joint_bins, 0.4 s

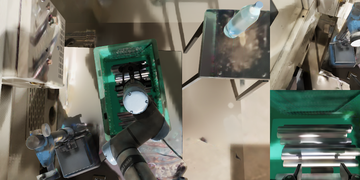R joints -73 -123 -99 -30 81 26, 721 -268 47, 33 -7 -94, -19 -98 0, 68. L joints -77 -53 -113 -77 84 12, 363 225 427, 47 0 -88, 0 -100 0, 88. Camera 572 -242 1020, 11 -2 -99, -34 -94 -2

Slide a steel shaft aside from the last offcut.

128 124 126 134 128 128 199 128 128 128 128 128 128 255
